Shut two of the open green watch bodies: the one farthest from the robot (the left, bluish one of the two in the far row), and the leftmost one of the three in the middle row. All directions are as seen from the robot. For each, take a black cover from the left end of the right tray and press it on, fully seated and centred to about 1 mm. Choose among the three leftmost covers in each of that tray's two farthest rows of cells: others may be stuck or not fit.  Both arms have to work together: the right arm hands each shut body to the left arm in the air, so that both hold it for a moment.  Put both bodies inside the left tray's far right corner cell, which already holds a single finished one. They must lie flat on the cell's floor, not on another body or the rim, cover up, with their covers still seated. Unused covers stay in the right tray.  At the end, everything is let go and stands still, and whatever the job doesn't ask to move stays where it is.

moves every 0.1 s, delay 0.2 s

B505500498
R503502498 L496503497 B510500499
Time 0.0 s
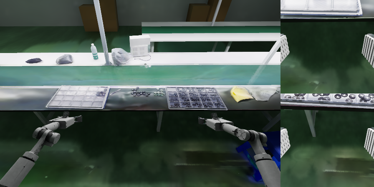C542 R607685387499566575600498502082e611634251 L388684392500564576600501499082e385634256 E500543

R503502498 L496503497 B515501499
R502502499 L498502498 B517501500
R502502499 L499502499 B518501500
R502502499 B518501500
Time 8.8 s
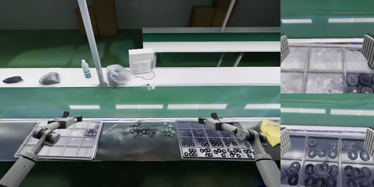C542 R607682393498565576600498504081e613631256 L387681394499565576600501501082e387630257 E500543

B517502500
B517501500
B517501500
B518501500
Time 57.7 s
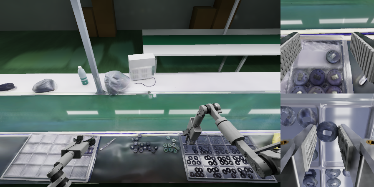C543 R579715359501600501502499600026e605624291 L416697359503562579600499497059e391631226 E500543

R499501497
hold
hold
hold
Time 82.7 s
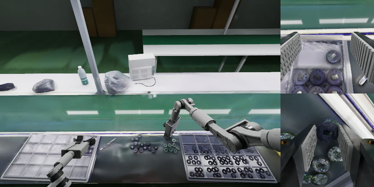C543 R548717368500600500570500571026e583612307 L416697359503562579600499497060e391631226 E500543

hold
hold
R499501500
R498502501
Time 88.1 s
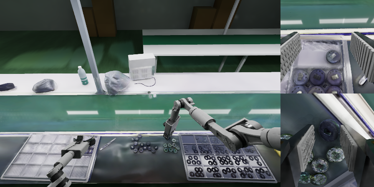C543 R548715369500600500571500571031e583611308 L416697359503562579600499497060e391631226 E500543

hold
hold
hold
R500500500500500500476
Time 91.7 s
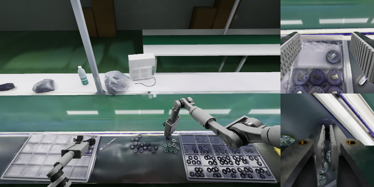C543 R548717369500600500571500571005e583610309 L416697360503562579600499497060e391631226 E500543

hold
R500501500
R501501501
R500502500
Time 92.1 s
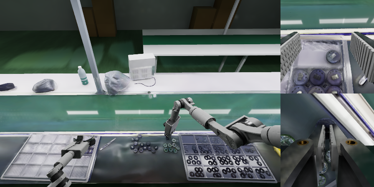C543 R548717369500600500571500570005e583610309 L416697360503562579600499497060e391631226 E500543

hold
R500501500e503496505
R500501501e503495506
R502501501
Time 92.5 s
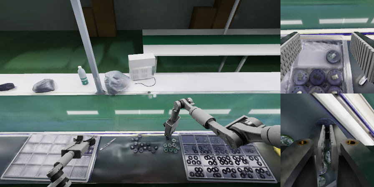C543 R547718369500600500571500570005e583610310 L416697360503562579600499497060e391631226 E500543

hold
hold
hold
hold
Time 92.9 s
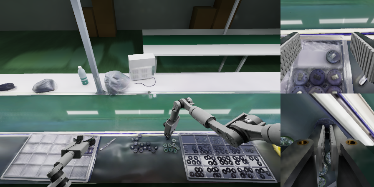C543 R548718370500600500571500571005e584609311 L416697360503562579600499497060e391631226 E500543

R500501500
R500502500
hold
hold
hold
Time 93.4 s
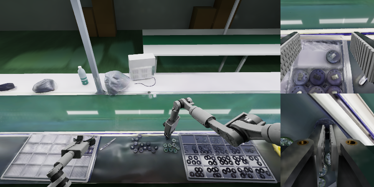C543 R548718370500600500571500570005e584609311 L416697360503562579600499497060e391631226 E500543

hold
hold
R499501500
hold
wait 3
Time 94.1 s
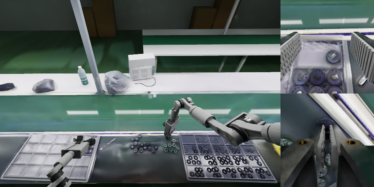C543 R547718370500600500571500570005e583609311 L416697360503562579600499497060e391631226 E500543

R500499500
R500498500
R499499500500500500529
R498499499500500500529
R499499499500500500520
hold
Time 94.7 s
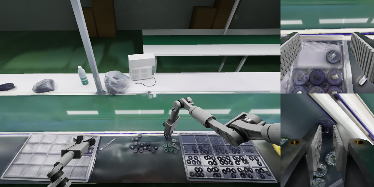C543 R548717370500600500571500570030e584609311 L416697360503562579600499497060e391631226 E500543

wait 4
R498500500
R496501501
R496500501
R495500500
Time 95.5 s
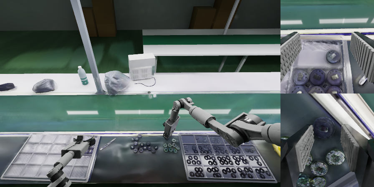C543 R547718369500600500571500570033e583609311 L416697360503562579600499497060e391631226 E500543

R497500500
R499501500
R500503500
R500503500
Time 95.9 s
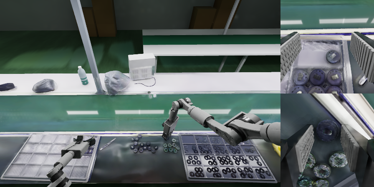C543 R546718369500600500571500570033e582608311 L416697360503562579600499497060e391631226 E500543

R499503500
R499504500
R500502500
R500500500
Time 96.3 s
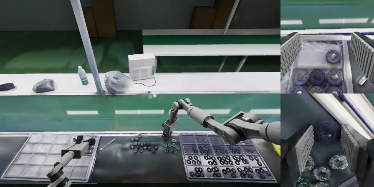C543 R546719369500600500571500570033e581607312 L416697360503562579600499497060e391631226 E500543

hold
R500499500
R500498500
hold
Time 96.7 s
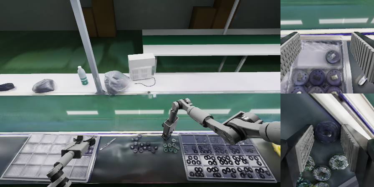C543 R546719370500600500571500570033e581607312 L416697360503562579600499497060e391631226 E500543

hold
hold
hold
L499500500500500500485
R499499501 L500500500500501500485
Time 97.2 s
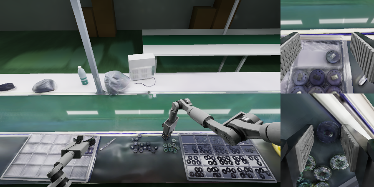C543 R546719369500600500571500570033e581608311 L416697360503562579600499497060e391631226 E500543

R499499501500501500489 L500500500500500500489e489499503
R500500501500501500489 Le491499503
R500500501500500500493
hold
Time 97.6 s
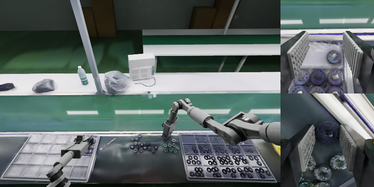C543 R546719369500600500571500570026e581608311 L415697360502562579600500497042e389631226 E500543

hold
hold
R499499500500500500506
R499497500
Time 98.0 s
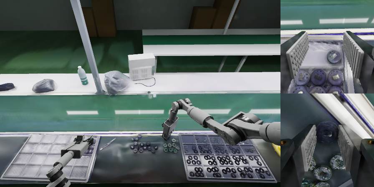C543 R546719369500600500571500570027e581608311 L415697360502562579600500497043e388631227 E500543

R500496500 Le483498506
R499495501 Le479498508
R500496500
R500496500
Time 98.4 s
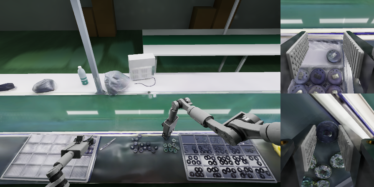C543 R545717369500600500571500570027e582608311 L415697359502562579600499498043e385630228 E500543

R500496501e504497504 Le481498508
R499498501e503496504 Le481497508
hold
hold
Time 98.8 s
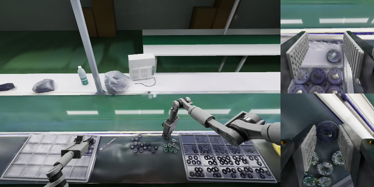C543 R546716369500600500571500570027e584608311 L415697359502562579600500497043e382630230 E500543

hold
hold
hold
hold
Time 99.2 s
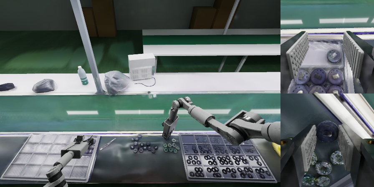C543 R546716369500600500571500570027e584608312 L415698359502562579600500497043e381630230 E500543

hold
hold
hold
R496492498
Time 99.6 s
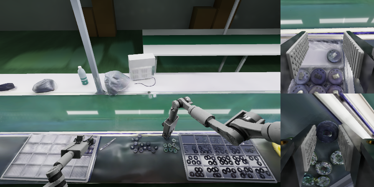C543 R546716369500600500571500570027e584608311 L415698359502562578600500497043e380630231 E500543

R492484496
R495490498
R499498500
hold
hold
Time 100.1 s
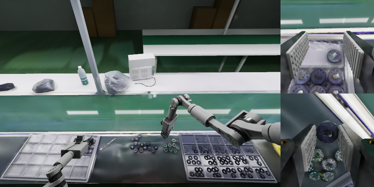C543 R543712369499600500571500570027e583609311 L415698359502562578600500497043e380630231 E500543

hold
R469492485496502504500e488499499
R405469449488505513500e465498493
R366446420483505518500e450497486
R395449433486501513500e458496487
R456477471494499505500e480497495
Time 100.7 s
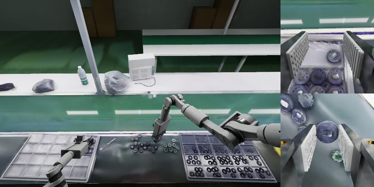C543 R518703353488598488575517564027e577608309 L415698359502562578600500497043e380630230 E500543

R492496496
hold
hold
hold
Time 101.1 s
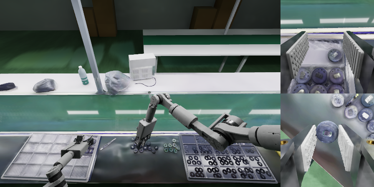C543 R498693341479596480572529563027e567607307 L415698359502562579600500497043e380630231 E500543

hold
L509501499500503500500e501500501
L535501498499509500500e504502505
L566499494498516499500e508504511
L591495488498523499500e510505515
L605492481499527499500e513505518
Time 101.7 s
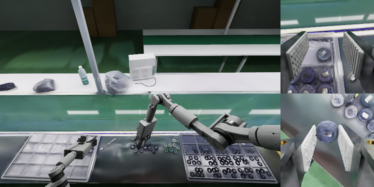C543 R499693341479596480572529563027e567607307 L425698358510563577599500488043e381630232 E500543

L610488473500529499500e514505520
L604485466501529499500e514504519
L589484464502526499500e513503516
L566487468502520499500e510502512
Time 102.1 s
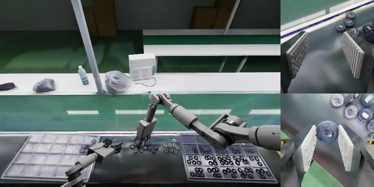C543 R499693341479596480572529563027e567607307 L470694348540564566586499448043e386632239 E500543

L539491480502512499500e506501507
L515496493501504500500e502500503
L503499499
hold
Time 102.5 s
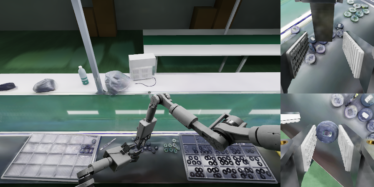C543 R499693341479596480572529563027e567607307 L494690336557562555570500428043e390633244 E500543

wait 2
L501501503500500500496
L503502505
L504502506
L503501506e494500518
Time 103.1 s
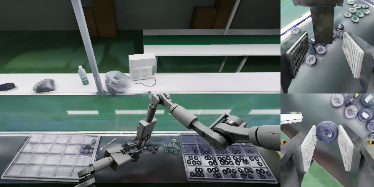C543 R499693341479596480572529563027e567607307 L495690337556562555569500428039e390633246 E500543

L503501505e491499520
L502501504
L502501503
L503501503
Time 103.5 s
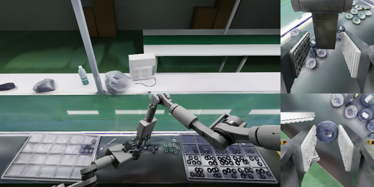C543 R499693341479596480572529563027e567607307 L496690339557561555570500428039e389633251 E500543

L503501503e496499513
L503501503e494499516
L504501504
L504501504
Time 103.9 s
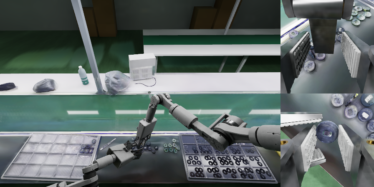C543 R499693341479596480572529563027e567607307 L498691340557561555570499428039e389633254 E500543

L503501503
L503500503e497499512
L503501503e496498514
L504501503
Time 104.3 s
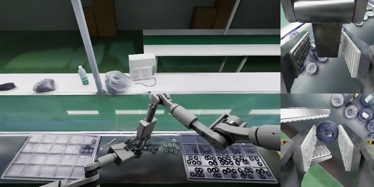C543 R499693341479596480572529563027e567607307 L499691342557561555570499428039e389633258 E500543

L502501502
hold
Le498499505
Le498499505
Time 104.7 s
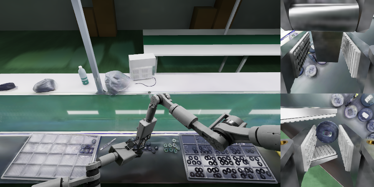C543 R499693341479596480572529563027e567607307 L499692343556562555570500428039e389633261 E500543

hold
hold
hold
L500500500500500500484
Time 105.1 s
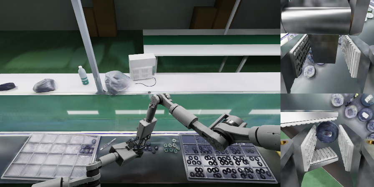C543 R499693341479596480572529563027e567607307 L500692342557561555570500428039e389632262 E500543

L500500500500500500484
L500500500500500500490
hold
hold
hold
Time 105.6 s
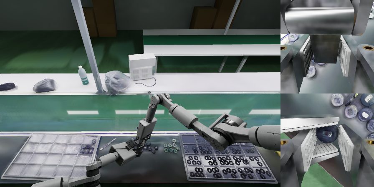C543 R499693341479596480572529563027e567607307 L500692343557561555570500428027e389632262 E500543

L500500500500500500506
hold
hold
hold
R500500500500500500514
R500500501500500501507
R500500500
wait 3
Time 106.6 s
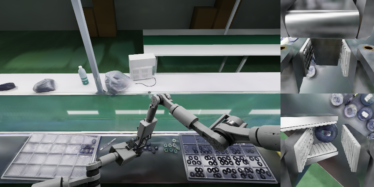C543 R499693341479596479572529563035e568607307 L500692343557562555570500428027e389632262 E500543

R502490502
R504481504
R508475510
R512471513e516490517
R508483509e512492513
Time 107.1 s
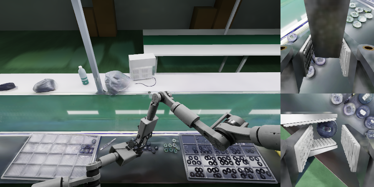C543 R501687342479595479572530563034e570607308 L500692342557561554569499428027e389632262 E500543

R504497505
hold
hold
hold
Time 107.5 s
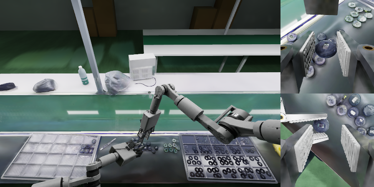C543 R503682346479596480572529562034e573605312 L500692342557561554569499428027e389632262 E500543

hold
R504502501501499500500e502501500
R514507506503497500500e510504499
R526514510504493500500e519508498
R540521513506490499500e527511497
R551525515508487499500e536514495
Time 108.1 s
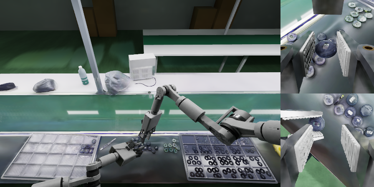C543 R507684347479596481569528566034e577607311 L500692342557561554569499428027e389632262 E500543

R560528514508484498500e542514492
R566528511508482497500e545514490
R570527508509481496500e548513486
R572526503508480495500e549511484
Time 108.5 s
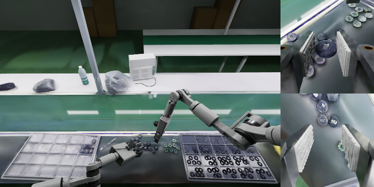C543 R533696354485598490549516586034e594612307 L500692342557561554569499428027e389632262 E500543

R569524498506479495500e547507484
R564520495505481495500e543505483
R557516493504483494500e538503484
R546512492503485495500e531501487
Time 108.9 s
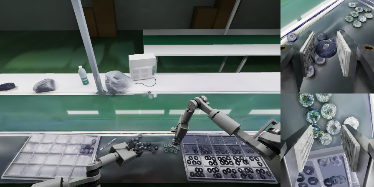C543 R561706354494600498520503598034e613616301 L500692342557561554569499428027e389632262 E500543

R534508493502488497500e523500489
R521505496501493498500e514500493
R508502498e504500498
hold
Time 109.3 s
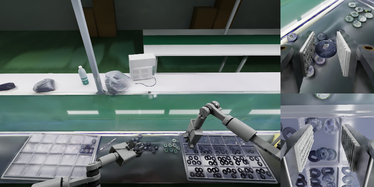C543 R575709351499600500503500600034e623617296 L500692342557561554569499428027e389632262 E500543

hold
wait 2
L496502502500499500500e499500500
L485506506499496500500e495499498
L469512512498491501500e489499496
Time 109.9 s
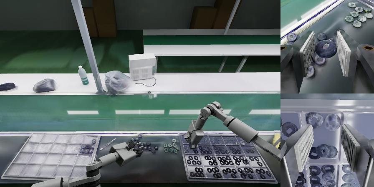C543 R576710351500600501502499600034e624617296 L499692343557561555570500428027e387632262 E500543

L454516516498488502500e484498494
L442518518499486502500e480497492
L432519519499483501500e477496491
L425518518500481501500e475494490
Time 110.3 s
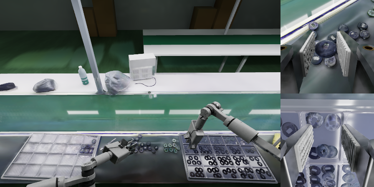C543 R576710351500600501502499600034e624617296 L481697350546563562581499442027e382631260 E500543

L421516517501481501500e474493490
L420512515502482501500e474492489
L421508512503483501500e474491488
L425505509503485500500e475491489
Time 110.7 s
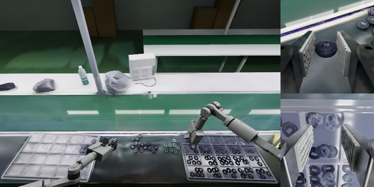C543 R576710351500600501502499600034e624617296 L448704358525563574595499468027e371629256 E500543

L432502506504487500500e477490490
L441499504504489500500e481491491
L453498502503491500500e485493492
L465498502503493500500e489494495
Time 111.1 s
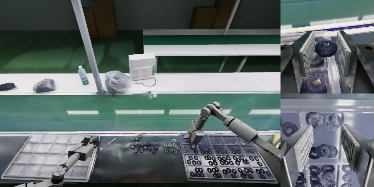C543 R576710351500600501502499600034e624617296 L422705362511559580599500486027e363625252 E500543

L481499501502497500500e493496497
L493500500e497498498
hold
hold
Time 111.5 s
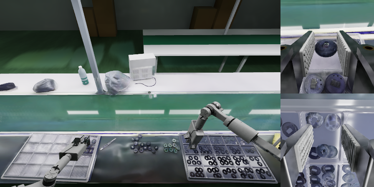C543 R576710351500600501502499600034e624617296 L409704363505556583600500494027e358623250 E500543

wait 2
R500502500 L500502500
R499504500 L500503501
R499504500 L500504501
R499504500 L500504501
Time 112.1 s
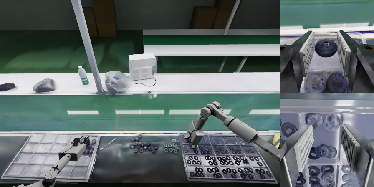C543 R576710351500600501502499600034e624617296 L408705363504556583600500495027e358623250 E500543

R499504500 L500504501
R499504500 L500504501
R499504500 L500503501
R499504500 L500503501
